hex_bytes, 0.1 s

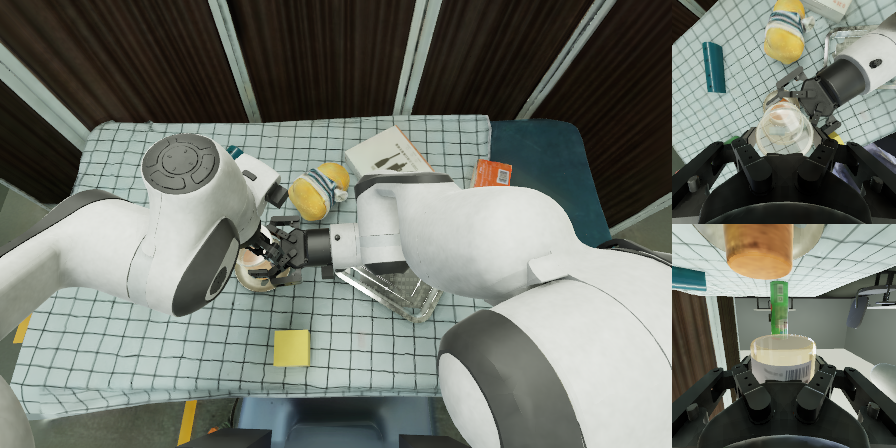R -172 679 236, -100 1 -7, 7 0 -100, 76. L -160 606 229, -4 99 13, 84 11 -53, 79. Camera 847, -1 92 40, 100 1 0

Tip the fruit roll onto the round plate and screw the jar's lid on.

8008008008008008009287F880983D8008008008A8
